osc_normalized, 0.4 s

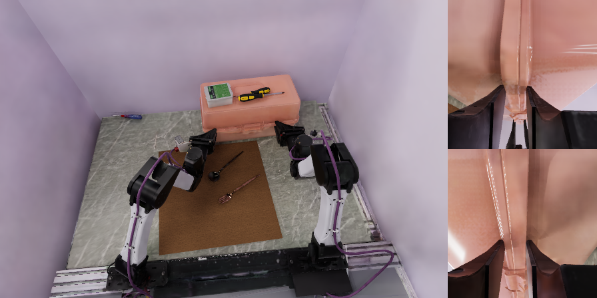R 525 -264 116, 100 5 -8, -8 0 -100, 23. L 511 17 115, 98 -21 -2, 2 0 100, 22. Camera -117 5 946, 55 -3 -84, -8 -100 -2

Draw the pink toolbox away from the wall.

[0.000, 0.003, 0.005, 0.001, 0.009, 0.000, 1.00, 0.000, 0.002, 0.006, 0.002, 0.004, 0.001, 1.00]
